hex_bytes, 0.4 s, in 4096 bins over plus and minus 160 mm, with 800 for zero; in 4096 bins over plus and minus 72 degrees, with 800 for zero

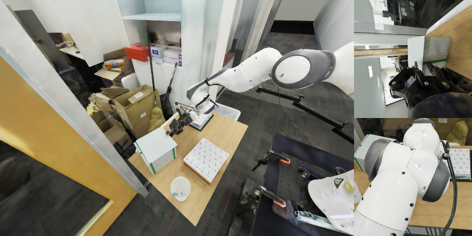R -79 598 464, -76 34 -56, 28 94 20, 40. Camera 753, -4 70 71, 100 5 0

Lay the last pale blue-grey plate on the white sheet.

8007F57FE7FE805801FF3
